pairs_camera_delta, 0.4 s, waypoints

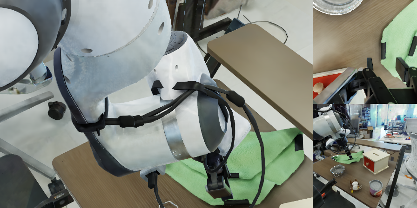R 124 146 944, 33 67 67, 1 -71 71, 42. Camera 854, 0 -70 -71

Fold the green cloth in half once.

position x=+14 y=+40 z=+48 rotation rx=+0.5 ry=+0.5 rz=-0.5 grip=+1
